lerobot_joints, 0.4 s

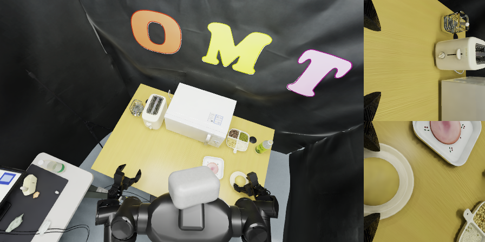R joints 46 -16 -25 -126 9 39 47, 208 -381 34, 45 21 -87, 42 -91 0, 92. L joints 55 8 29 -136 10 23 -32, 266 336 140, 78 -22 -58, -29 -96 -3, 92. Camera 56 43 1343, 41 -1 -91, 2 -100 2
{"right_j1.pos": 45.9, "right_j2.pos": -15.8, "right_j3.pos": -25.3, "right_j4.pos": -126.5, "right_j5.pos": 8.7, "right_j6.pos": 38.5, "right_j7.pos": 47.1, "right_grip.pos": 100, "left_j1.pos": 54.9, "left_j2.pos": 7.5, "left_j3.pos": 28.8, "left_j4.pos": -136.3, "left_j5.pos": 9.5, "left_j6.pos": 22.6, "left_j7.pos": -31.7, "left_grip.pos": 100}

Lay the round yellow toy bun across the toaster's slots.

{"right_j1.pos": 45.8, "right_j2.pos": -17.3, "right_j3.pos": -23.9, "right_j4.pos": -124.7, "right_j5.pos": 7.2, "right_j6.pos": 37.5, "right_j7.pos": 44.9, "right_grip.pos": 56, "left_j1.pos": 54.9, "left_j2.pos": 7.5, "left_j3.pos": 28.8, "left_j4.pos": -136.3, "left_j5.pos": 9.5, "left_j6.pos": 22.6, "left_j7.pos": -31.7, "left_grip.pos": 100}
